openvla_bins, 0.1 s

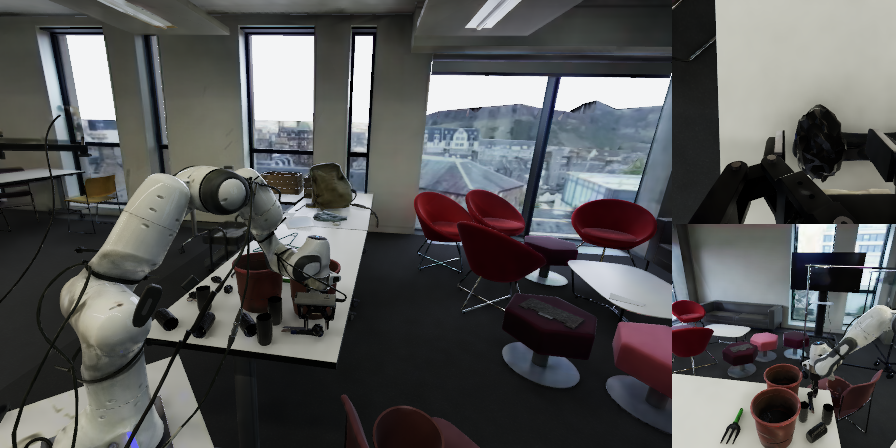R -71 376 1193, -2 96 26, -100 -4 6, 64. Camera 735, 3 -96 -28

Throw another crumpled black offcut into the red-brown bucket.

128 128 128 128 128 129 189
